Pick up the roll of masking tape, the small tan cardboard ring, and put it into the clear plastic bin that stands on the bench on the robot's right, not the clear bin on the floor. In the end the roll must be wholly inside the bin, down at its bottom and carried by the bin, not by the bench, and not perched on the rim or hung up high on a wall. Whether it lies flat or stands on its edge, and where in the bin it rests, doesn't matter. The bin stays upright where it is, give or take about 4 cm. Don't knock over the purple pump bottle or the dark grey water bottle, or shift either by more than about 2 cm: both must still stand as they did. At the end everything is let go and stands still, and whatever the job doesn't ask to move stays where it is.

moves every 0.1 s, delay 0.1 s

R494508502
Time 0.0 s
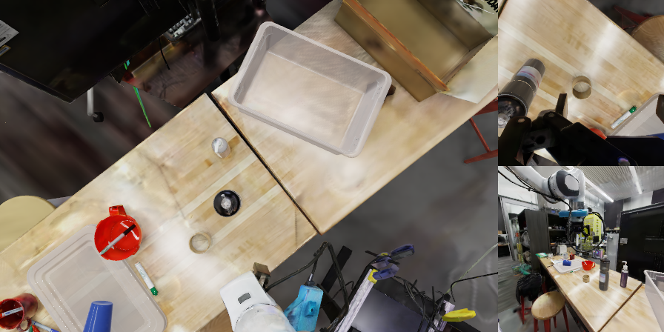C586 R496694197490600501472498404088e591623117

R489516505
R479528509500500499500
R473534510500500498500
R467540512
R465543513500500498500
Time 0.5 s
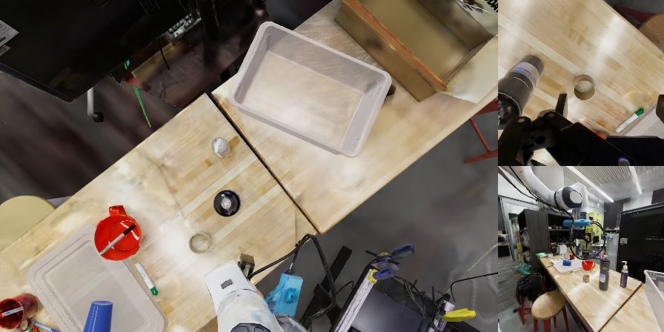C586 R486708201493600501472499404088e580623123

R465545514499499498500
R465545513499499498500
R466546513500500498500
R468547513
R469548511500500498500
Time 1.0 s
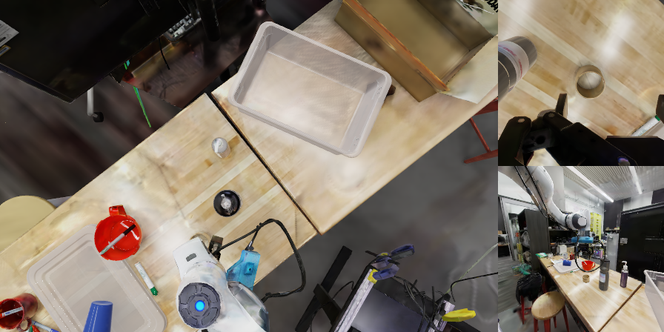C586 R469733207497600500472500404088e558628134

R471549511
R478546509499499498500
R483543506
R491535503
R495530502
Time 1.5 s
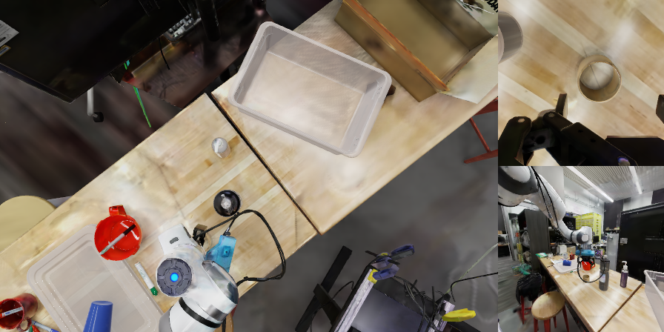C586 R460757211500600500473500404088e542637142

R499522501
R499515500
R499507499
hold
hold
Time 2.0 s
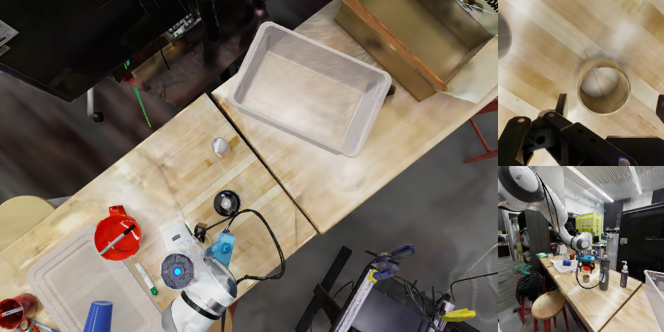C586 R460764211500600500473500404088e537641144

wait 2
R497514500
R495529501
R495527502
R497519502
R499512500
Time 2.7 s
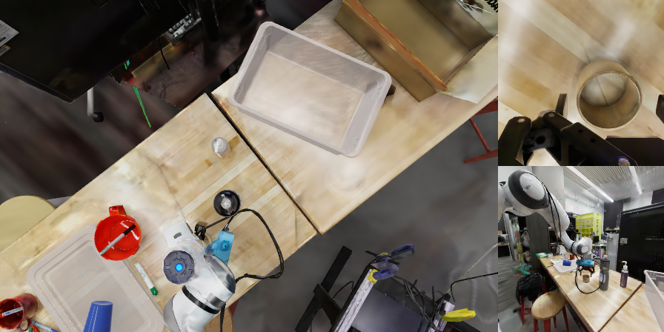C586 R458774212500600500473500404088e533644146

R501517500
R500518501
R499507500501501500460
R499500500500501500460
R499499500500500500460
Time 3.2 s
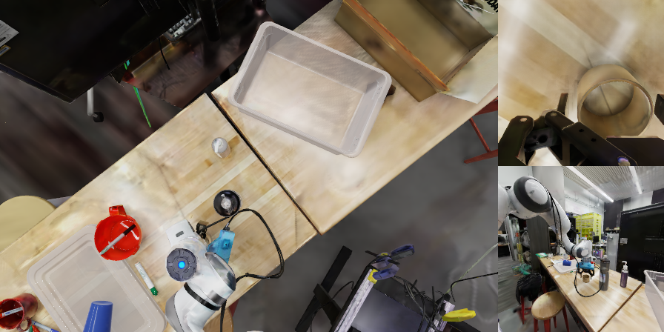C586 R458779212500600500472500404075e532646148

R500500500500500500460
R500500500500500500460
R500501500500500500460
R500501500500500500460
R500501500500500500460
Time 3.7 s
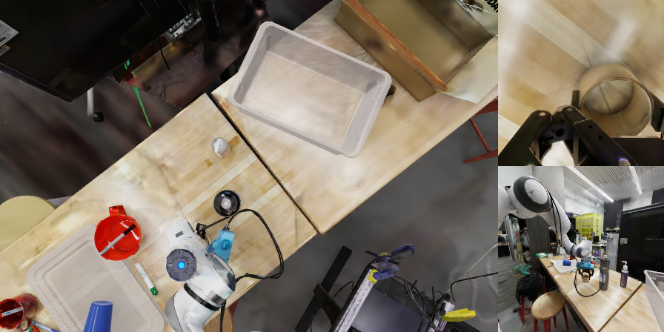C586 R458779212500600500473500404064e534644147

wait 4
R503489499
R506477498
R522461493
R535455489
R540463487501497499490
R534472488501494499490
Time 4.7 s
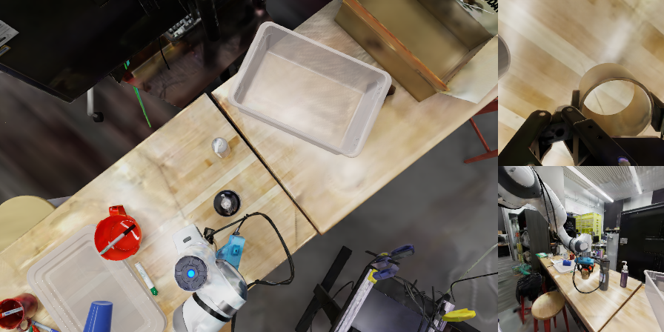C586 R469763208500600500474500403064e542637142

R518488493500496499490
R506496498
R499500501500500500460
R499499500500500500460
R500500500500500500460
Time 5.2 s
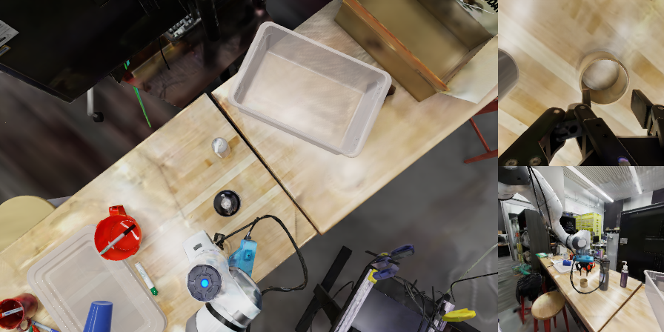C586 R474760207500600500477500403041e549632139

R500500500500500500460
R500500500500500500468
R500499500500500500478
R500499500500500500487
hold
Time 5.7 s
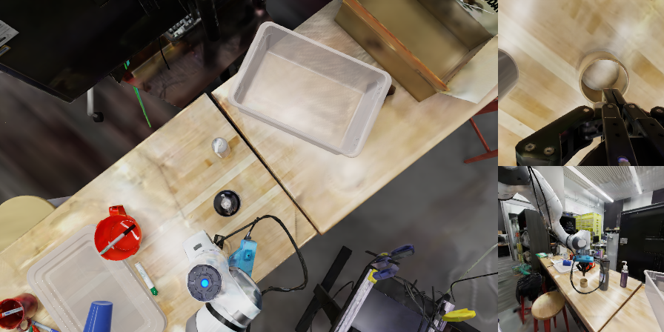C586 R474761207500600500477500403001e549632139

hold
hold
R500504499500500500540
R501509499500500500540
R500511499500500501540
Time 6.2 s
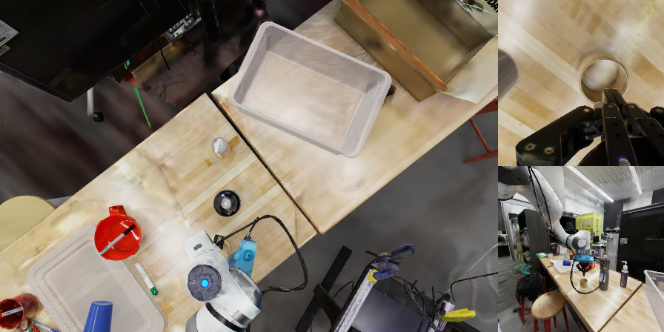C586 R474762206501600500477500403013e548632139

R499510500500500501540
R499504500500500500540
R500502500500500500540
R499500501500500500540
R500501501500500500540
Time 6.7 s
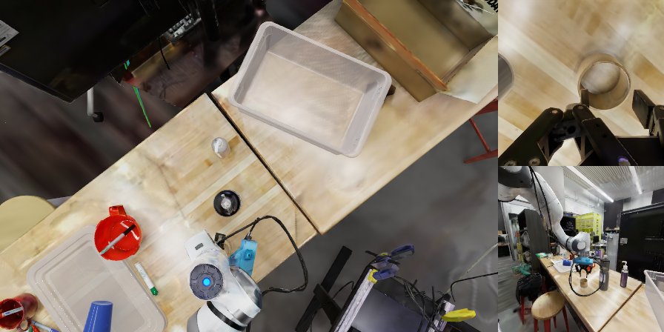C586 R474764206500600500477500403057e547633140

R500501501500500500531
R500501500500500500522
R500500500500500500513
hold
hold
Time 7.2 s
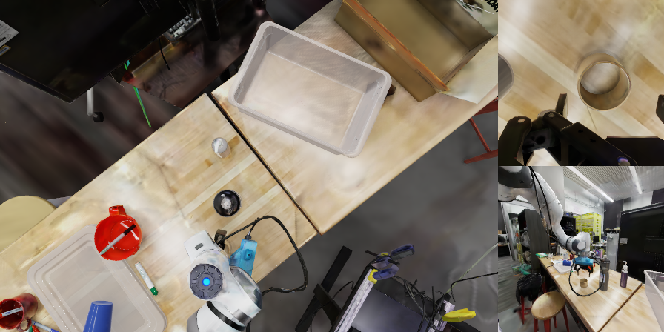C586 R474764206500600500477500403088e547633140

hold
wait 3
R500515500
R499530499
R498528499
R498520500
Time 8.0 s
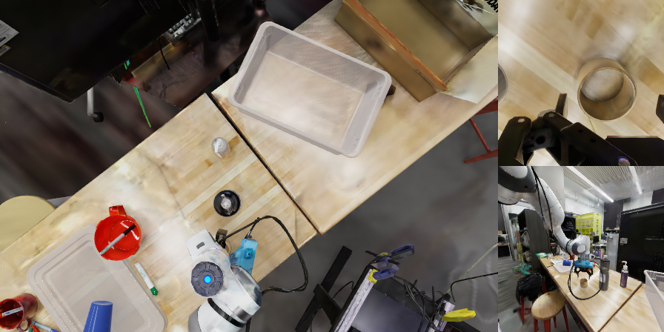C586 R474773206501600500477500403088e544636142

R499513500
R500517500
R499518500
R499507500501500501460
R499500501500500500460
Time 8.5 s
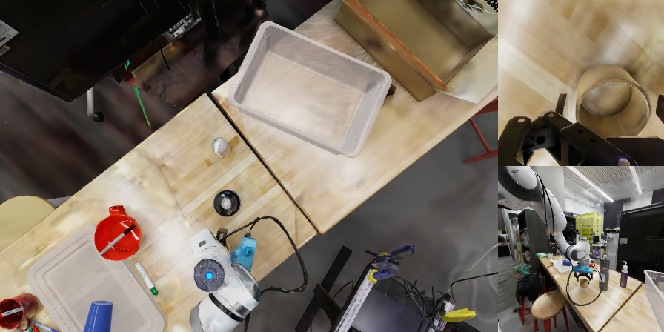C586 R474779206500600500477500403085e540639144

R500500500500500500460
R500500500500499500460
R500501500500500500460
R501501500500500500460
R501501500500500500460
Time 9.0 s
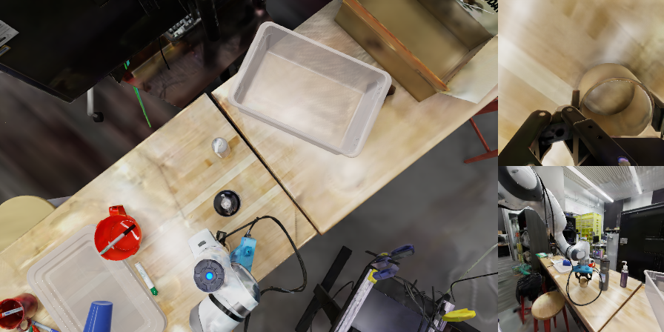C586 R474779206500600500477500403064e540638144

R500501500500500500460
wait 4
R502488499
R504476499
R516458494
R526449489
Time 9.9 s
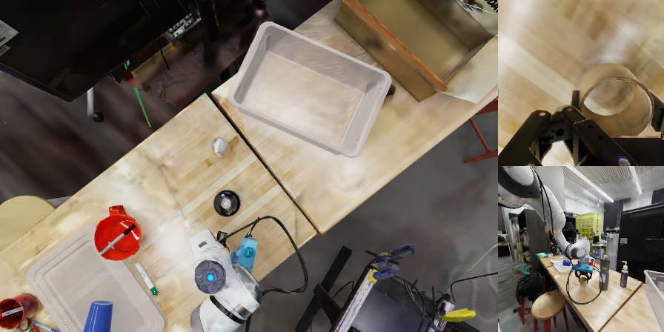C586 R476771206500600500477500403064e545635141

R531456487500497499490
R528465489500494499490
R515484495500496500490
R505494499
hold
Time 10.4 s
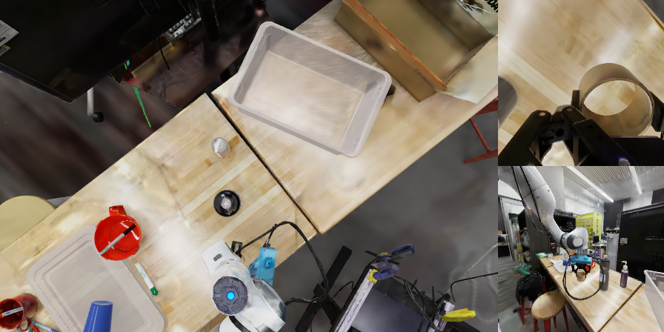C586 R487758202500600500482500402064e559627134

R498499500
R498497500
R500498499
hold
hold
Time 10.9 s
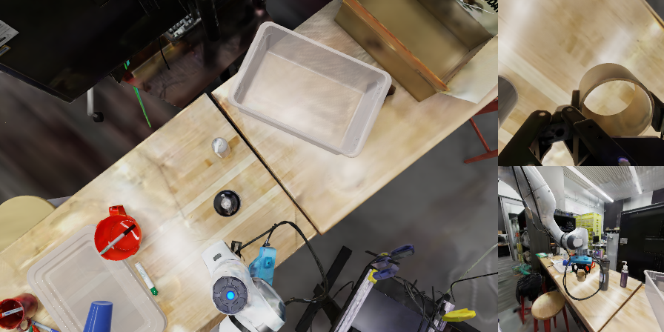C586 R486757201500600500482500402064e561626134

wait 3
R508492501501498500490
R515485501501496499490
R528476509500494499490
R534473517500493499490
R539472531500491500490
R540471537501490500490
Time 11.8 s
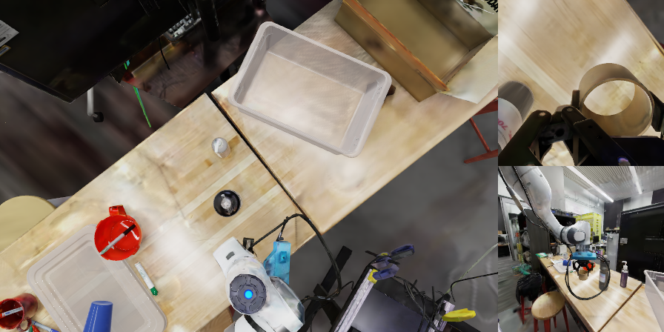C586 R499746208500600501493501400064e569624131

R539473543500489499490
R537475545500489499490
R534479547500490499490
R533480549500490499490
R532482550500490499490
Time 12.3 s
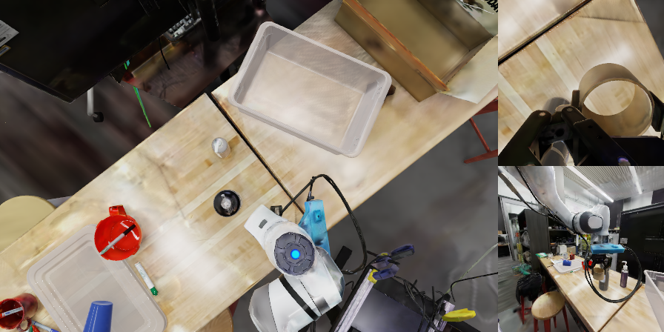C586 R519733231501600502512502401064e573624133

R531481551500490500490
R532484551500490500490
R532485552500489500490
R530487554500489499490
R529488555500490499490
